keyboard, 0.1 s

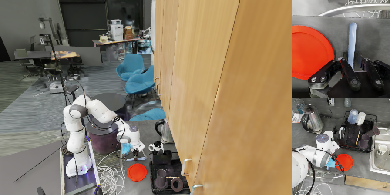R -92 1187 959, 0 100 0, -10 0 100, 33. Camera 1205, 0 51 86, 100 0 0

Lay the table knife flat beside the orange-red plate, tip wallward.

> d2 r10 w4 e2 x1
